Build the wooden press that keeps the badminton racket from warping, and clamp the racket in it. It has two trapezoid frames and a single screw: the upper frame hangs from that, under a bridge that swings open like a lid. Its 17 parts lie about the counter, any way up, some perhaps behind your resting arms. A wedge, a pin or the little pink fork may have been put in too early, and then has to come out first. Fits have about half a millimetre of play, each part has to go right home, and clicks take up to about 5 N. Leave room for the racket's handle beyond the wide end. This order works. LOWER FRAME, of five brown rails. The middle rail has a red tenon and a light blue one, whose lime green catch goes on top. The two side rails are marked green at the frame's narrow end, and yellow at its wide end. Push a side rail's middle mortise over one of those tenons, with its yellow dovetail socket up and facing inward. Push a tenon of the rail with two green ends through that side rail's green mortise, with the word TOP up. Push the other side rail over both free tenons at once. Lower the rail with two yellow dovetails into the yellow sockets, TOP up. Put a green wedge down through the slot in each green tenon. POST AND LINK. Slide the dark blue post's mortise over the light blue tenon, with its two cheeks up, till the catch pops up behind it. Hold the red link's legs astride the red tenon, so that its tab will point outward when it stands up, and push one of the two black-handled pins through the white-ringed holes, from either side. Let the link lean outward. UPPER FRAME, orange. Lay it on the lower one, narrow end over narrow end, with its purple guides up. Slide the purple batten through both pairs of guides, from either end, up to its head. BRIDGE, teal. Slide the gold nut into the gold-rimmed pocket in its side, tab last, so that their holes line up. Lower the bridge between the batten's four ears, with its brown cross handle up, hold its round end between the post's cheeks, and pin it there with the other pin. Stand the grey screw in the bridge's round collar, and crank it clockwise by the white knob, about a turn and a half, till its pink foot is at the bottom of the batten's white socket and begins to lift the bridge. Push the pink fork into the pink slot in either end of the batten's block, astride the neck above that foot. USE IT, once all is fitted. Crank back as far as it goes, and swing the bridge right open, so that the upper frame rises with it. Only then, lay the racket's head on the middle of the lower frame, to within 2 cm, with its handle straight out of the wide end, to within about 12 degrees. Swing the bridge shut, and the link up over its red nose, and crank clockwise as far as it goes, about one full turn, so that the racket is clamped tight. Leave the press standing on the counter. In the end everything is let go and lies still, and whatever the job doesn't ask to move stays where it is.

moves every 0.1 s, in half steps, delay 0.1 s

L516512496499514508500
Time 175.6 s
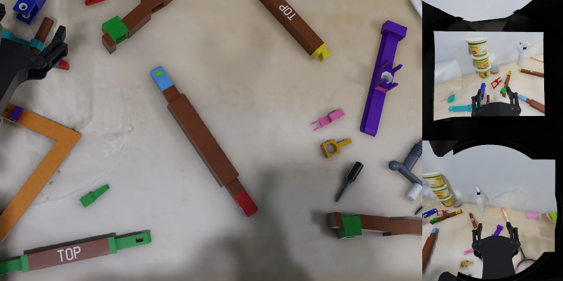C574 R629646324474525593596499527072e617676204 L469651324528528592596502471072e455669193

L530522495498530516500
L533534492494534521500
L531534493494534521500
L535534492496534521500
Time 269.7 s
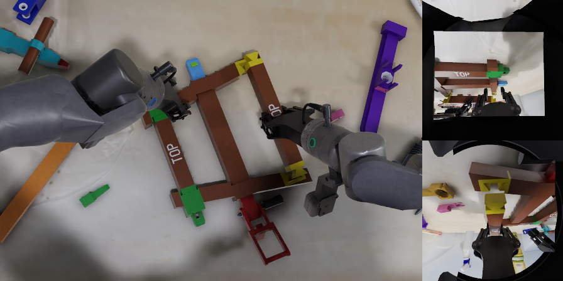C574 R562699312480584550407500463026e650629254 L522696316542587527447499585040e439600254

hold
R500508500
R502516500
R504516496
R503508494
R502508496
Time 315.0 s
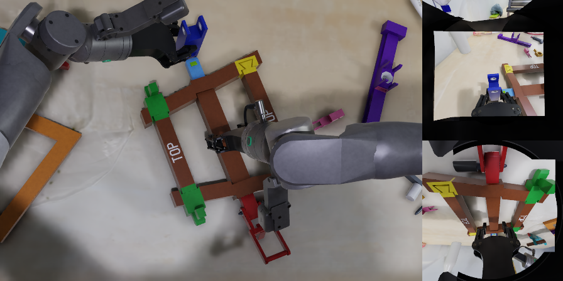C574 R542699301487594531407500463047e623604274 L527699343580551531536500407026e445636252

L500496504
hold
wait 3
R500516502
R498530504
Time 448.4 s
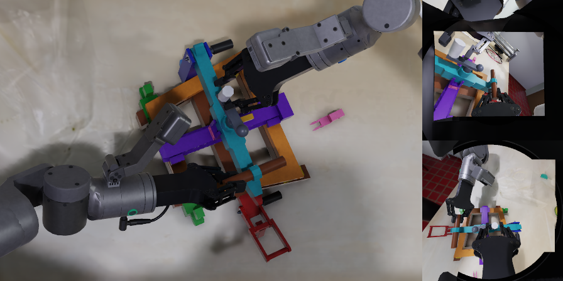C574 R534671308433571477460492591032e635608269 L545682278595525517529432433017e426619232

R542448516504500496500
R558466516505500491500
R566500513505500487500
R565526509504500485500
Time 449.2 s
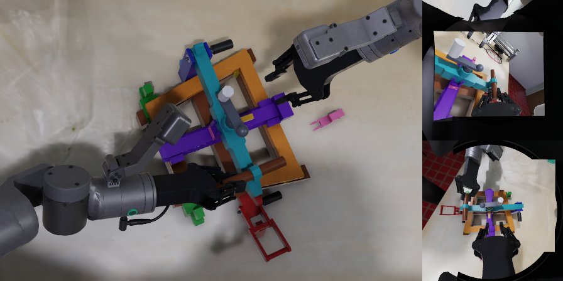C574 R556671312444580479458494590032e642603265 L545682278595525517529432433017e426619232

R561536506504500485500e513482491
R567538509504500485500
R563536507505498487500
R563538507504500485500
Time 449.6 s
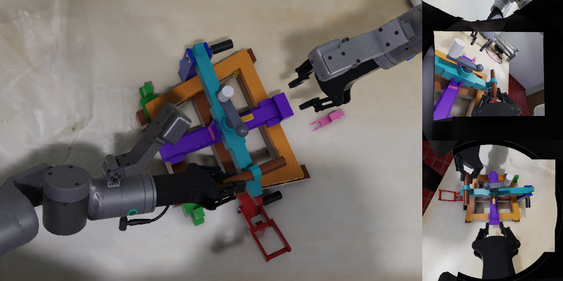C574 R568679313452586481456495590032e645601263 L545682278595525517529432433017e426619232

R563540505504500485500
R561538506504500485500
R561538508504500485500e506488495
R563538507504500485500e504486496
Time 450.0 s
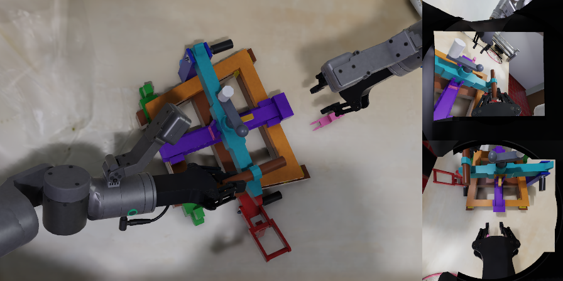C574 R580687314462591484456497590032e647601262 L545682278595525517529432433017e426619232

R561532508505500487500
R539520506503500492500
R531518505501500494500
R529518505501500494500
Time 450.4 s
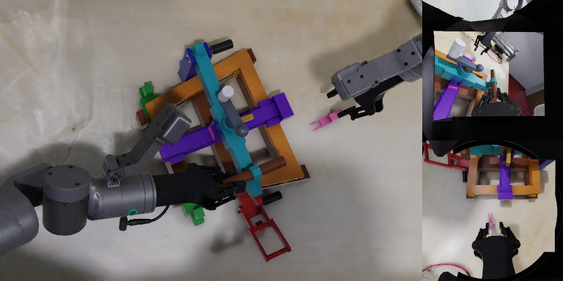C574 R590692315469594486455499589032e648600261 L545682278595525517529432433017e426619232

R531518505501500494500
R525514503503500494500e498488500
R521512504e496486500
R516508502
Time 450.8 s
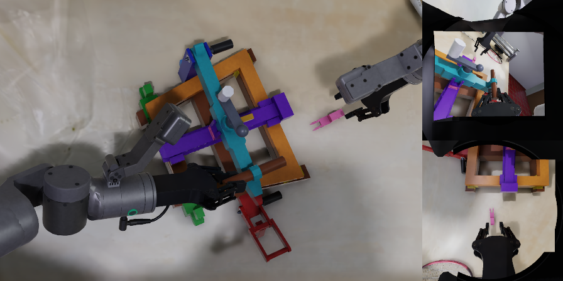C574 R595696315473595487455500589032e648599261 L545682278595525517529432433017e426619232

R514508502502500498500
R512506503
R512508503502500496500
R512508503e494490503
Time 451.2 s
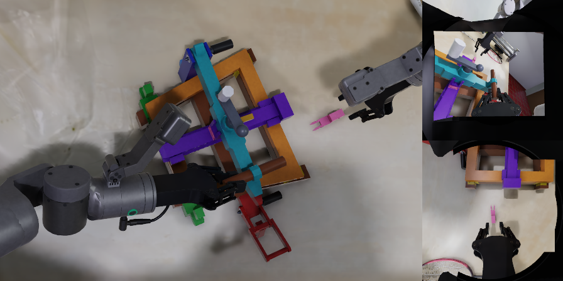C574 R597697316474596487455500589032e648598261 L545682278595525517529432433017e426619232

R510506503e492488505
R506500503
R502498504
hold
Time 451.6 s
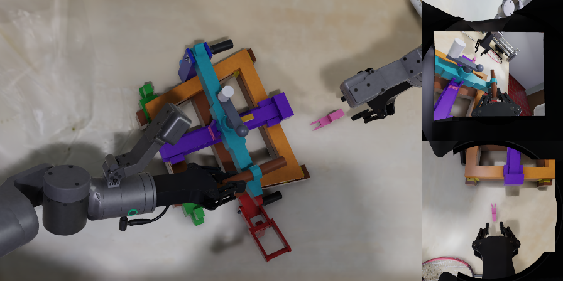C574 R599698316475596487455500589032e647597261 L545682278595525517529432433017e426619232

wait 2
R498520500
R496536498
R497542494
R500524496
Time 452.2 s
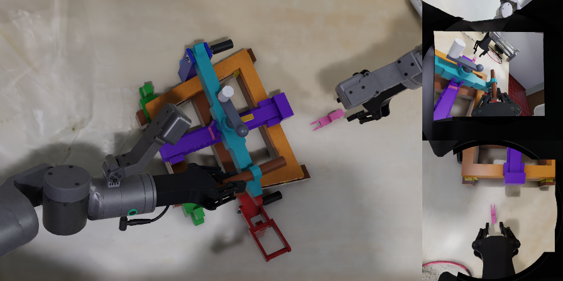C574 R598702316475596488455500589032e646599262 L545682278595525517529432433017e426619232

R500520498
R500520500
R500522498
R500518498
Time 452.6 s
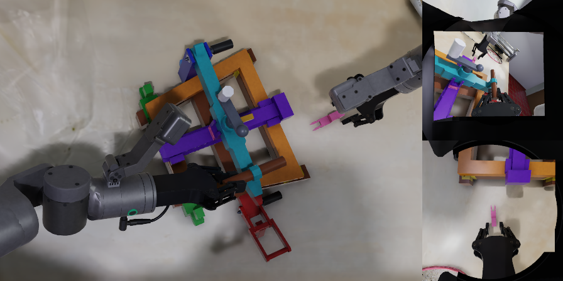C574 R598706316475596488455500589032e645601263 L545682278595525517529432433017e426619232

R500516498
R500514498
R500516498
R500516500
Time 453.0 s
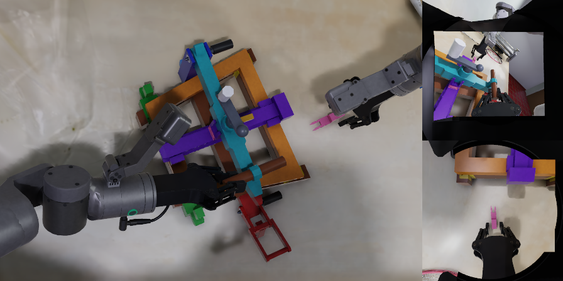C574 R597709316475596488455500589032e645602264 L545682278595525517529432433017e426619232

R502510498500500498474
R502504500500500498474
R500500500500500500484
R500500500500500500493
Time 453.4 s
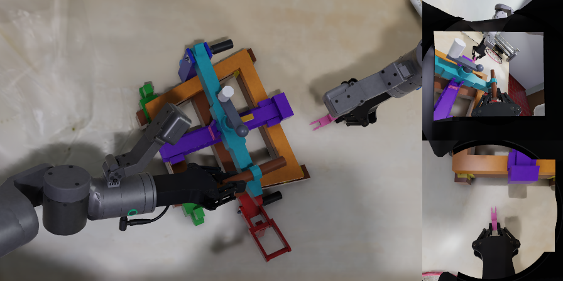C574 R597710315476596488455500589014e644603264 L545682278595525517529432433017e426619232

R502500500500500500493
R502500500500500500493
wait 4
R494460499
R490420499
R462402506500502504490
R442410502
